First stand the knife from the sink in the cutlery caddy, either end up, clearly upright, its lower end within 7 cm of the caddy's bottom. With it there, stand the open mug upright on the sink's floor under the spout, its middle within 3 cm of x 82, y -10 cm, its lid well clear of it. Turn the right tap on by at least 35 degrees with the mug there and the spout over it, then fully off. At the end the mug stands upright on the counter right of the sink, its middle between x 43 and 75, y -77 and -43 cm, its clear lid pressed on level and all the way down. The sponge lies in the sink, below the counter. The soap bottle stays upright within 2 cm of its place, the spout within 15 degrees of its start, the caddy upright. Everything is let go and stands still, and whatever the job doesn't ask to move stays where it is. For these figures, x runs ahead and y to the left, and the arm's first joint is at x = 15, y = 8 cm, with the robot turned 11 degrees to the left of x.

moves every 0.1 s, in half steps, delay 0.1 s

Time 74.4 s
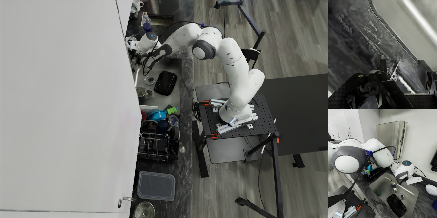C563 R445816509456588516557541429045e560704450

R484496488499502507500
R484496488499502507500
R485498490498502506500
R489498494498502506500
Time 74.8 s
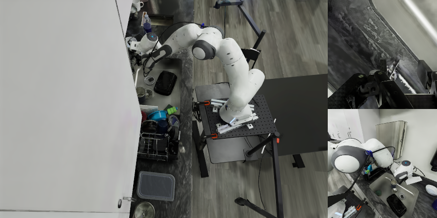C563 R444815508454587516556542429045e560703449

R493498499
R496500502
R498500506
R499502507
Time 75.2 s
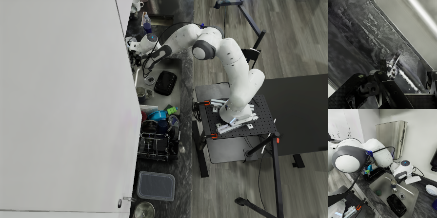C563 R443815507453587516555543429045e560703449

R499502507
R499502504
R498502503
R497502500
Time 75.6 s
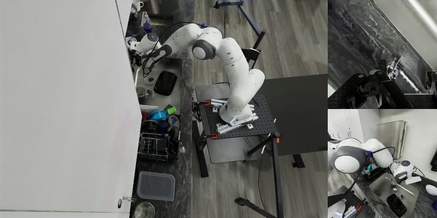C563 R444815507453587516555543428045e560703450

R497502500
R497502500
R498502503
R498502503
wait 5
R494500511
R494500518
R488500531
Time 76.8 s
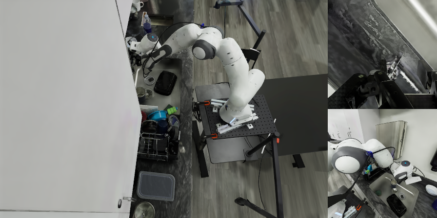C563 R443815508452587516555543428045e560704450

R482502542
R475504547
R471506546
R464506543
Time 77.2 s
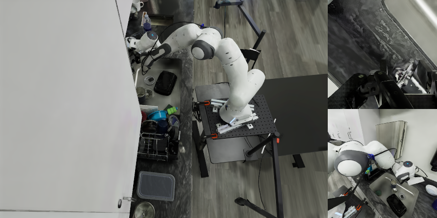C563 R442815514452586517554545429045e560707452

R456504542
R450504537
R448504533
R459504523
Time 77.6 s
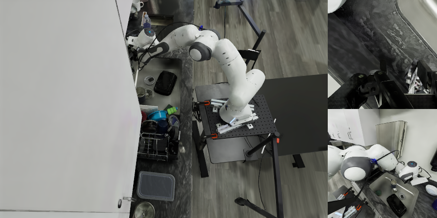C563 R436815520452586516554544428045e557714454

R462504516
R464504510
R467504507
R468502505
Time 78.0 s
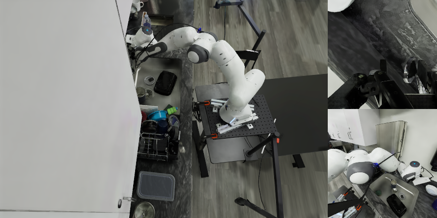C563 R433815523451586516554544428045e556719455

R470502502
R472502503
R473502502502500494500
R473502502502500494500
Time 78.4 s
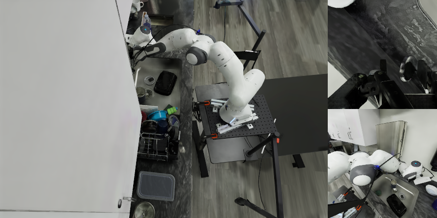C563 R430815524451586515554543428045e554723455

R474502500
R476502501
R476502501
R476502501
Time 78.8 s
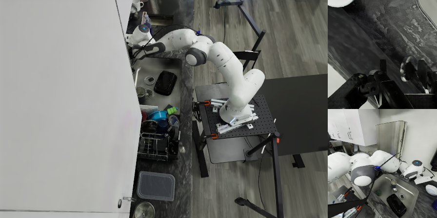C563 R430815524453587513556541428045e554724455

R476502501
R476502501
R476502501
R476502501
R486498499
R497494495
R513458490503506500500
R528424484502508501500
R550420469490522503490
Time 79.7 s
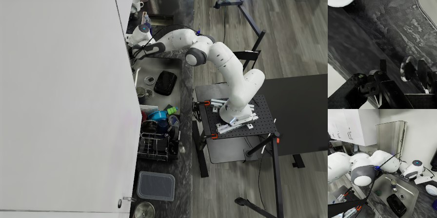C563 R429814524453587514555542428045e554723455

R571428452479534501490
R591462434467542499492
R599490423466546498500
R597518413466546498500
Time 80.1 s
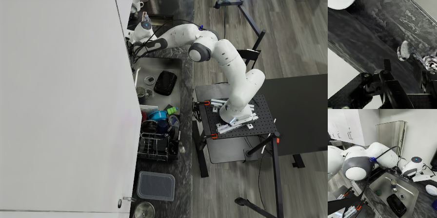C563 R434805520451586513543537418035e558712453

R592532407468546498500
R577528419474538497500
R569532417480536497500
R562534416480536497500
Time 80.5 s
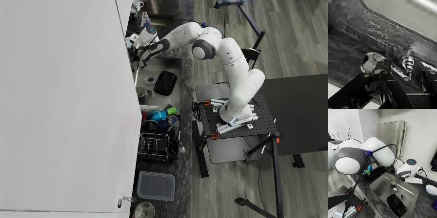C563 R442811510453587510526525407035e560704450

R558540414480538497500
R557546415482536496500
R558548418482536496500
R555548421485536496500
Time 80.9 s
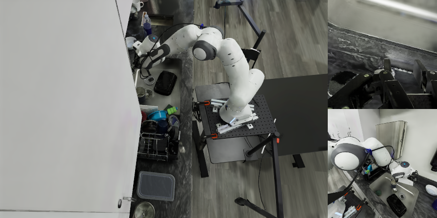C563 R447819499454588508511515402035e560702447

R549534439488530496500
R547532440488530496500
R546536439488530496500
R545542436488532496500
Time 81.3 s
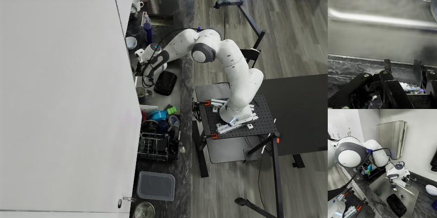C563 R451828489455589508497508400035e557702444

R541536446490528497500
R534534451492524497500
R531532461492522497500
R527530466494520498500
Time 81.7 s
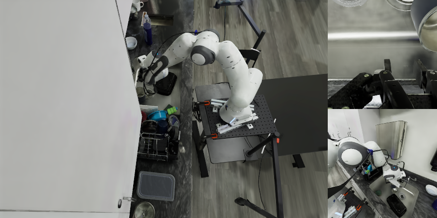C563 R454834480457590508486503401035e556702441

R525526471494518498500
R521522476497516498500
R519516479497514498500
R516512480497512498500
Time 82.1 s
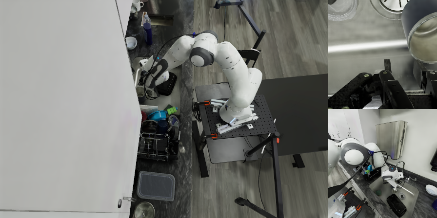C563 R456838476458590509480500402035e554703439

R516510482497512498500
R517510485497512498500
R517512485497512498500
R517508488498510499500
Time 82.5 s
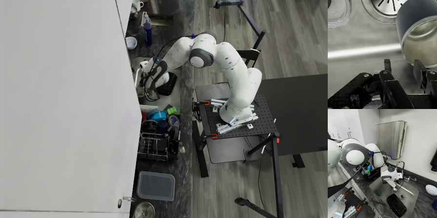C563 R457840474458590508477499403035e553704439

R515504491498508499500
R513500493500506497500
R512498494498506499500
R511498493498506499500
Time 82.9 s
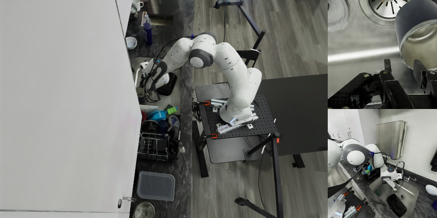C563 R457842473458591509476498403035e553705438

R512498494498506499500
R509496495
R508496496
R507494498
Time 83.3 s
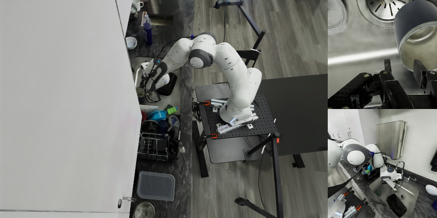C563 R458842473459591509474498403035e553704438

R507492501
R504492501
R503492502
R502496501
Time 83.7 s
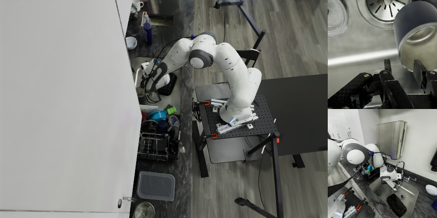C563 R458842473459591509473498404035e553704438

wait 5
R497510498
R497520498
R494534498
R494546498
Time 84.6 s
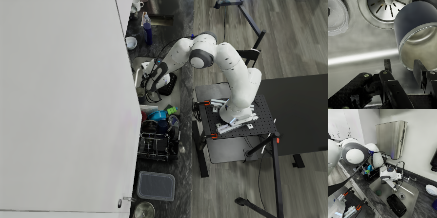C563 R459842473459591509473498404035e553704438

R490550500
R486548502
R478542505
R475536509
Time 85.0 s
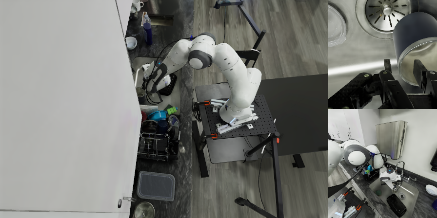C563 R461847472462592508473498404035e552706438

R474532507503498505500
R474532507503498505500
R474528507503498505500
R474526507503498505500
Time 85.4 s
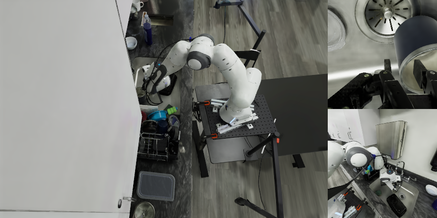C563 R461850472462592509473498404035e551708439

R475524506503498505500
R477520507503498505500
R477516507503498505500
R477514507503498505500
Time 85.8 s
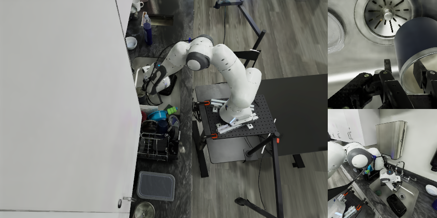C563 R461851472462592509473498404035e550710439

R477512507503498505500
R477512507503498505500
R481512505
R488510503
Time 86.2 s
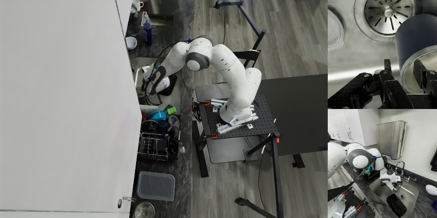C563 R459852472461591510472498404035e549711439

R493506502
R498502503
hold
R502496501
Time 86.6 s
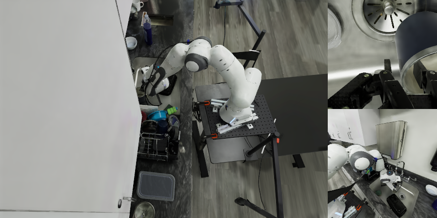C563 R458853472459591510473499404035e548713439

R503496500
R504496498
R504498498
R504498498
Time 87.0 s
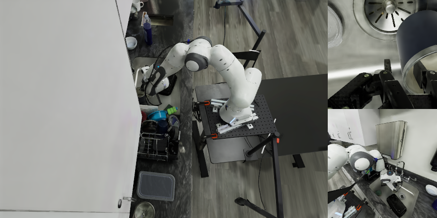C563 R457853473459591510473499404035e549713440

R504498498
R504498498
R504498498
R504498498
R504498498
R504498498
R504498498
R504498498
R504498498
R504498498
R504498498498500499465
R502496497498500499465
R501498498498500499467
R501498498498500499476
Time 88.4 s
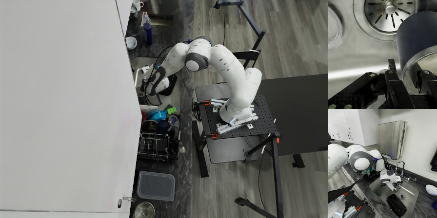C563 R458853473459591510474499404020e549713440

R501500498498500499485
R501500498498500499493
R500500500500500500494
R500500500500500500494
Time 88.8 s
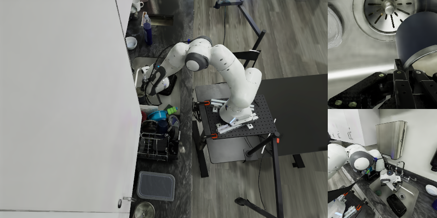C563 R458853473460591510474499404007e549712440

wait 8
R499486502
R497472500
R498440509498500499494
R498410519500502497494
R507382546501504493494
R516366564502506488494
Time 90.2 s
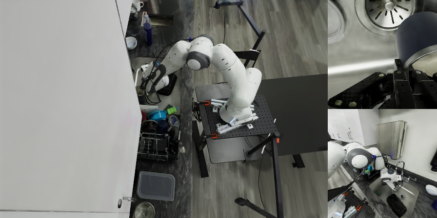C563 R458845475461592508475498403007e552707438

R528364581502504488494
R536370587500502490494
R545384594501500493494
R550396598501496496494
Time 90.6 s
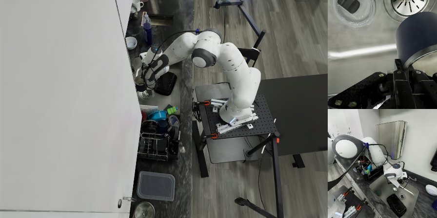C563 R462829487466594508474499403007e557697436

R552406602501492498494
R552410605502490501494
R545422597502488501494
R536434587503488502494
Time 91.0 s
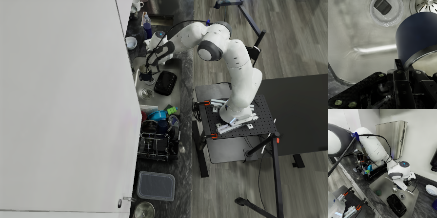C563 R471816503469595507476499403007e566689439

R525442578502488504494
R503460551502490504494
R499466556502488504494
R499470563502488504494
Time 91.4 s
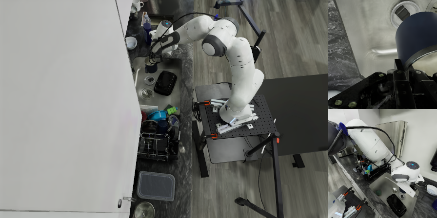C563 R480809514469595506480500402007e572686443

R505468578502486507494
R498472567502490507494
R501478572502488507493
R500484577501488506494
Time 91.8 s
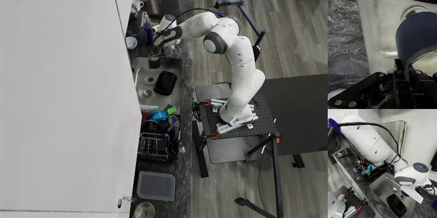C563 R486806524469595504486500401007e575686447

R503488587501486506494
R491492572502490507494
R492500578502488507494
R492508581502486507494
